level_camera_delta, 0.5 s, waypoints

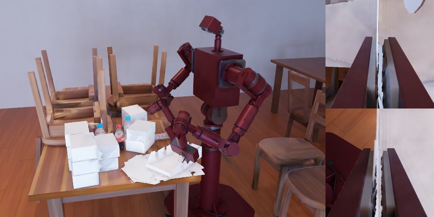R 138 844 1701, 51 76 -39, -61 0 -79, 2. L 129 840 1506, 19 84 50, -78 -18 60, 2. Camera 903, 0 34 94, 100 0 0

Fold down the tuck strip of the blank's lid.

R500484501499500500498 L503482502496500502498
